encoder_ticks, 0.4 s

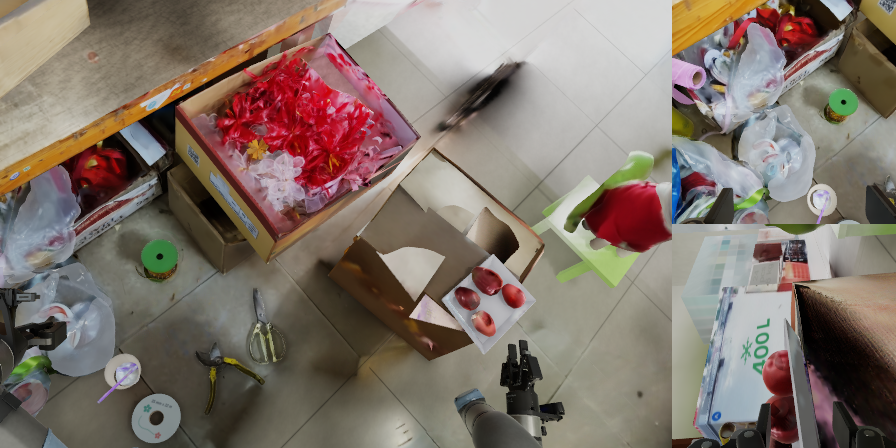R joints -159 -141 -104 62 148 90, 324 -785 354, 98 -18 -3, -2 6 -100, 46. L joints -45 -52 -111 -85 70 40, 371 276 603, 48 0 -88, 1 -100 0, 87. Camera 157 17 1525, 38 -27 -89, -9 -96 25
245,439,867,2752,3731,3068,46,1538,1455,780,1081,2848,2508,87

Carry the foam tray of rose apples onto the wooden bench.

238,407,866,2827,3753,3071,45,1538,1455,780,1081,2848,2508,87
